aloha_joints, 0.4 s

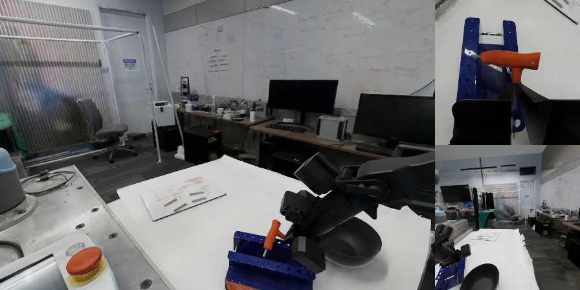R joints 19 115 80 -21 -1 -17, 472 169 100, 52 20 -83, 56 -82 15, 3. Camera 234 530 490, 78 -53 -34, -57 -82 -2
[0.337, 2.007, 1.398, -0.364, -0.019, -0.302, 0.03]

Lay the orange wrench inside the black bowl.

[0.328, 1.958, 1.310, -0.189, -0.068, -0.276, 0.00]
